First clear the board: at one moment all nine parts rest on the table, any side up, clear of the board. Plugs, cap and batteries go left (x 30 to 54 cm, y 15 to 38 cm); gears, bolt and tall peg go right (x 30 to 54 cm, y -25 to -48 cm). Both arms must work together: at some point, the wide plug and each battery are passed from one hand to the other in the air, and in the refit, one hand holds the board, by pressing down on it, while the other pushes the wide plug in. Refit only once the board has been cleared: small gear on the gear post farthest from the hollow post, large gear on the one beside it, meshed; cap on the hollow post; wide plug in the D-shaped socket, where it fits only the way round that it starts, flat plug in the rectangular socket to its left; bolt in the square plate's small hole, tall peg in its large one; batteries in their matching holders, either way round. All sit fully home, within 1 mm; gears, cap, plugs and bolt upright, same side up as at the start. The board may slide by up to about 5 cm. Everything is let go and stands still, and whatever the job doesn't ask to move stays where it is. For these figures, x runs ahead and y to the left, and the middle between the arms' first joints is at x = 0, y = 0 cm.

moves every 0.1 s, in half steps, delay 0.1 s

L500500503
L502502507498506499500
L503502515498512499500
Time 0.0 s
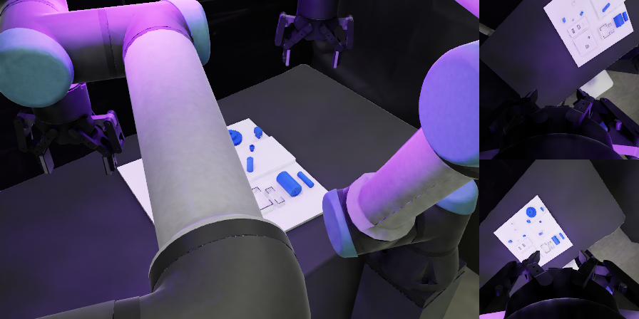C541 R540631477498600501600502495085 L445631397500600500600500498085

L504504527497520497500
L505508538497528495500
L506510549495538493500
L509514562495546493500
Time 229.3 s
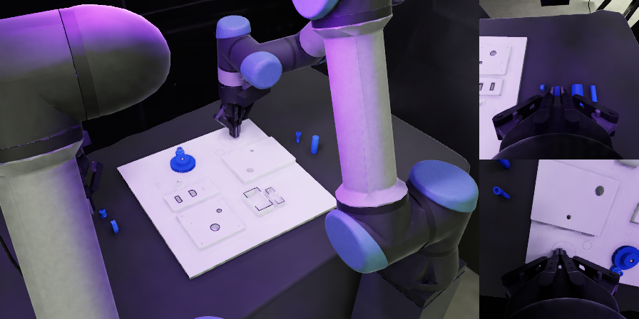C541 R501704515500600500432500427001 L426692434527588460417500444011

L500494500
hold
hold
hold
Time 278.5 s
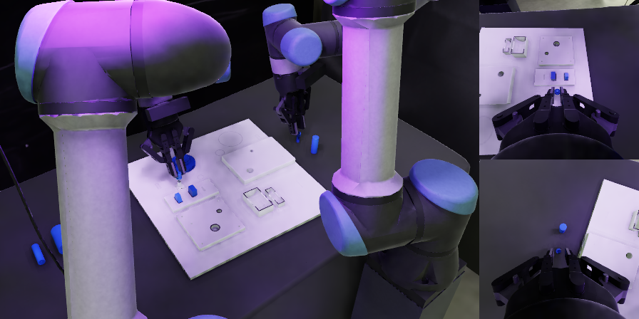C541 R541698514520597485439500421025 L469697470526588460416500446012

hold
hold
L501500498
L501502498
L503504497
L503504497
L503504497
L503502497
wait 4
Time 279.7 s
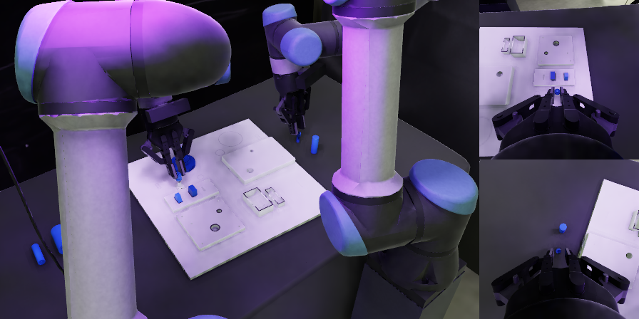C541 R541698514520597485439500421025 L469697469526588460416500446012

hold
hold
hold
L499498502
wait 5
L499502502
L497504503
L499504502
L499506502
L499508502
L500508500
L500510500
L498512499
L498512499
L498512499
L500512497
L500510497
L500510497
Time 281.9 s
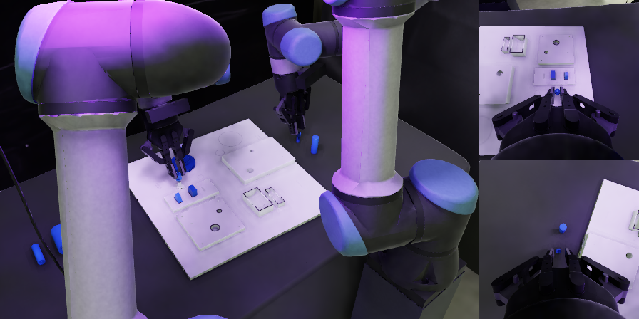C541 R541698514520597485439500421025 L469698470526588460416500446012

L500506497
L500504497
hold
hold
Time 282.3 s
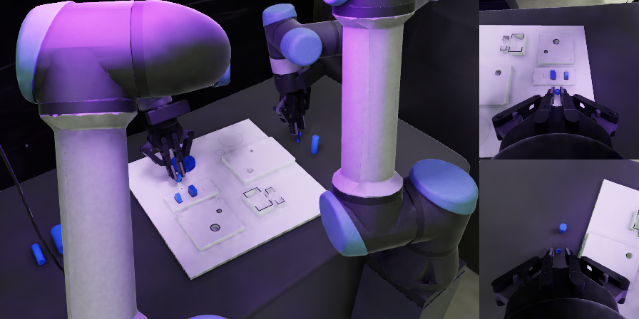C541 R541698514520597485439500421025 L469699470526588460416500446012

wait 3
L500500500
L500502500
L500504500
L500504500
L500506500
L500508500
L500506500
L500506500
L500504500
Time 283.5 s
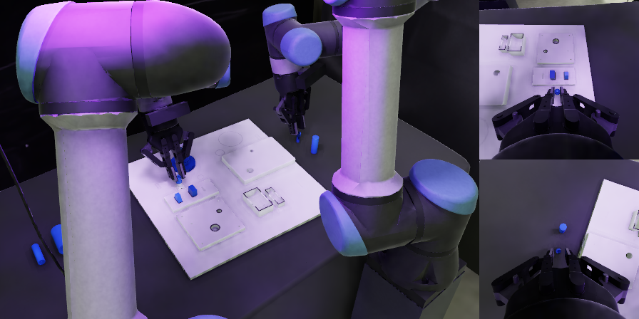C541 R541698514520597485439500421025 L469700469526588460416500446012

hold
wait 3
L500502500500500500514
L500500500500500500510
L500490500500500500510
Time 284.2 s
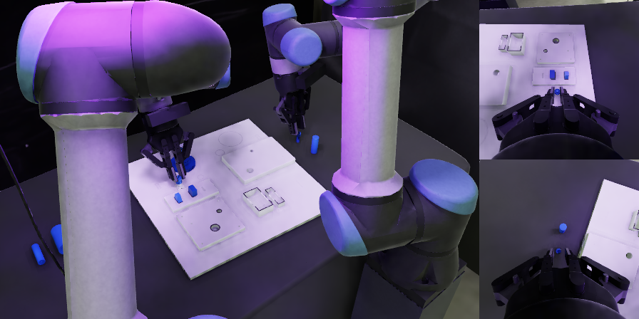C541 R541698514520597485439500421025 L469700469526588460416500446012

L500480500500500500510
L500470500500500500511
L500460503
L499454504500500500505
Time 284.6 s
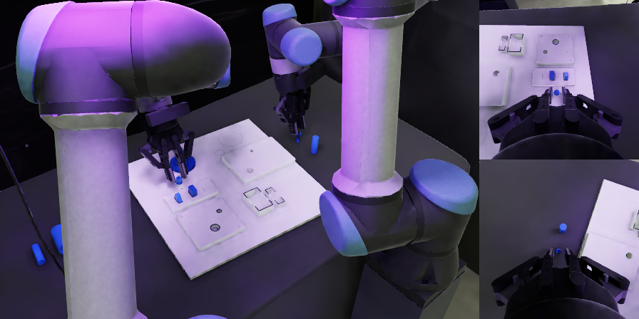C541 R541698514520597485439500421025 L469699469526587459416500446022

L501450506500500500505
L501458506
L501466506
L501476506
